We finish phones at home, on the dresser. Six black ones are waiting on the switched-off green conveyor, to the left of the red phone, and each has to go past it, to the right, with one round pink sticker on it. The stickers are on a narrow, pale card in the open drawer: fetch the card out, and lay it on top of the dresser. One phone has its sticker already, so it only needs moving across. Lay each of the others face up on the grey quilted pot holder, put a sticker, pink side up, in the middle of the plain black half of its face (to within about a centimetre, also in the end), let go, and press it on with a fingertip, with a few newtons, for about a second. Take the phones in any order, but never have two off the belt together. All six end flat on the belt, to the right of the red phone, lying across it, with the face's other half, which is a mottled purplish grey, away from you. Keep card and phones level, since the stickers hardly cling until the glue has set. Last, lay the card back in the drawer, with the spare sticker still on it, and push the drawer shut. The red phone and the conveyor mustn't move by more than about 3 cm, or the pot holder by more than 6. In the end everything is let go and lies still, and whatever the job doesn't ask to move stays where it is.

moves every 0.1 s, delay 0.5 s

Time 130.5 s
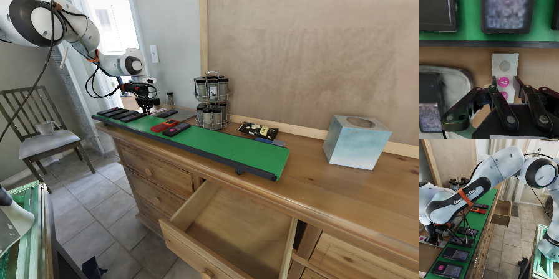C528 R397583494499600498415501553034e372480384

hold
R501500498
R500500497
R500500497
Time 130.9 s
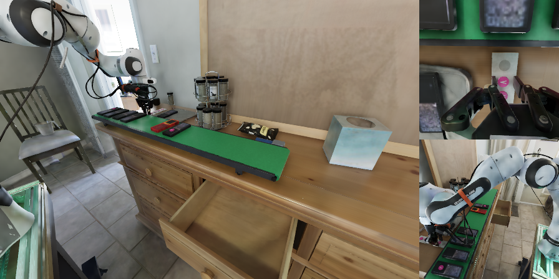C528 R397584495500600499415500553034e372480384

R500500497
R500500497
R500500498
hold
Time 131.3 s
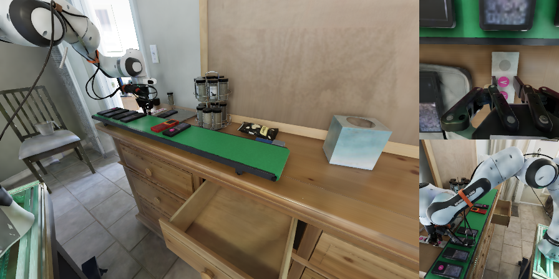C528 R398584495500600500415500553034e372479384

hold
R499500500500501500466
R499500500500501500466
R499500500500501500470
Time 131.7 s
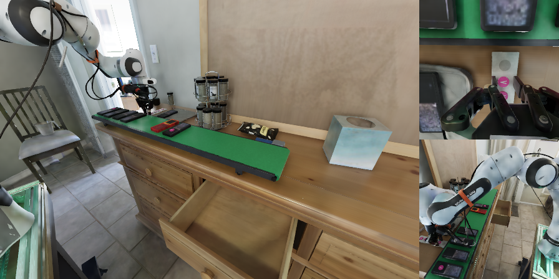C528 R398584495500600500415500553034e372479384

R500500500500500500479
R500501500500500500482
R500501500500500500482
R500501500500500500482
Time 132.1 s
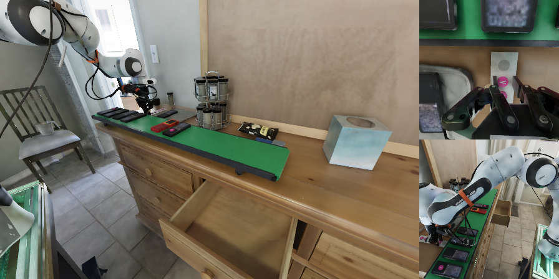C528 R398584494500600500416500554021e372479383

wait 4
R500493500
R500485500
R502472499
R505460497
R515460490
R525466485
R533477480
R537487476499498502490
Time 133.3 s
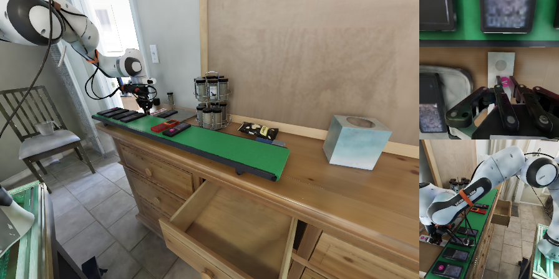C528 R398583495500600500416500554019e372478383

R537492475499498503490
R535493476500497503490
R532492479500497503490
R528491482501497503490
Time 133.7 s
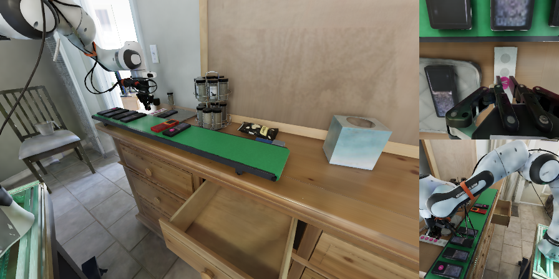C528 R404575492502600500417502556019e372475380

R520490487502497503490
R516491490502497503490
R512492493502497504490
R511493495502497504490
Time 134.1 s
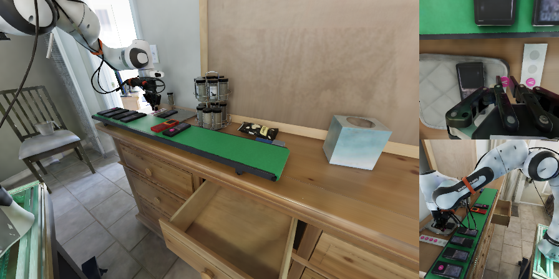C528 R415575486503600499417503556019e376474378

R509494497503497504490
R508494498503497503490
R504493500503497503490
R501495502503497503490
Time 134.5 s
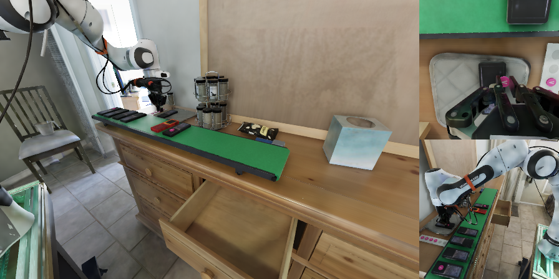C528 R424575480503600498417504556019e378473375

R499497503503497503490
R499499504503498503490
R500500504503498503490
R500498505503498503490
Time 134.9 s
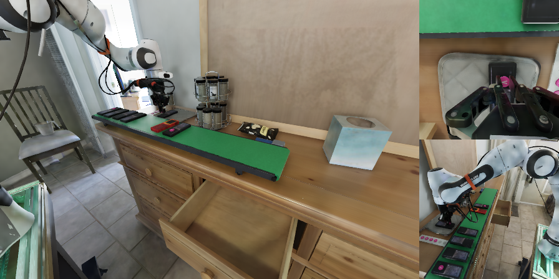C528 R428576478503600497417504556019e379473375

R500497506503498503490
R500495506503498503490
R500495507503498503490
R500494507503498503490
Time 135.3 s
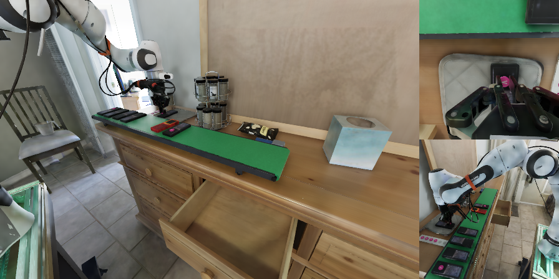C528 R428577477503600497417504556019e380473375

R500494507503498503490
R500495506503498503490
R500495505502498502490
R500495504
R499496504
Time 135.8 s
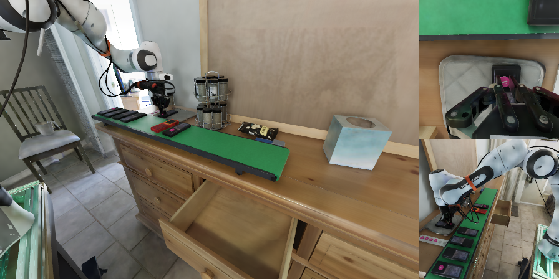C528 R428578477502600497417503556019e380473374

R498498503
R498500501
hold
R500501498
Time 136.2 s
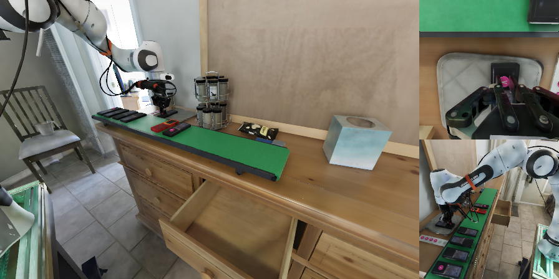C528 R428577478500600500416500554019e380473374

R500501498
R500501498
R499501499
hold
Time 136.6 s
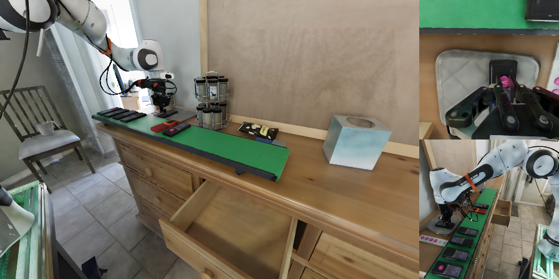C528 R428576479500600501416500554019e380473374

hold
hold
hold
hold
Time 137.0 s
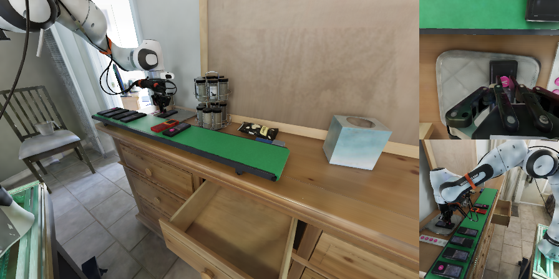C528 R428576479500600500416500554019e380473374

R501503501
R502505501
R502507501
R502508502
R502508502
R502507502
R502505503
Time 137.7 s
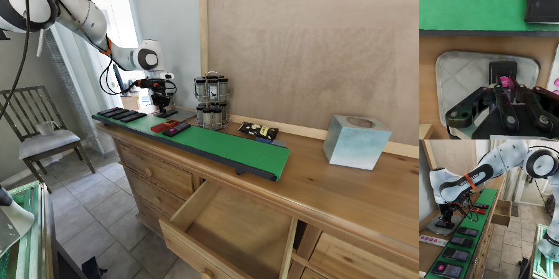C528 R428576479499600500416500554019e380473374

R503503503
R503502503
R503502503
R503502503
